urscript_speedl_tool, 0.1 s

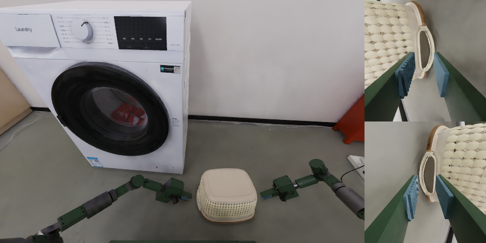R 436 830 339, -81 58 -8, -58 -81 7, 25. L 26 822 329, 82 57 -3, -57 82 -10, 26. Base. Camera 893, 0 66 75, 100 0 0

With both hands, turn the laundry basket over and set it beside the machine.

speedl(in_tool([0.003, -0.006, -0.044, 0.03, -0.04, 0.01]), a=5) # right
rq_move(177) # right
speedl(in_tool([-0.001, -0.009, -0.031, 0.00, 0.00, 0.00]), a=5) # left
rq_move(180) # left
set_base([0.000, 0.000, 0.00])
